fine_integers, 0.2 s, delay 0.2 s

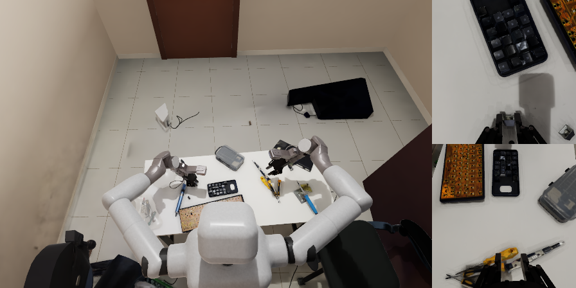R 437 -278 131, -6 61 -79, 100 8 -1, 28. L 448 126 23, -11 -42 -90, -97 25 0, 17. Camera -116 24 1296, 54 -2 -84, -8 -100 -2
43659,-27808,13135,-17543,-19015,-5958,2804,44827,12574,2275,16953,-21805,3803,1653

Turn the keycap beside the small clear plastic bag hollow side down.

43673,-27829,13121,-17537,-19033,-5961,2837,44650,12057,2597,18387,-24225,1181,978
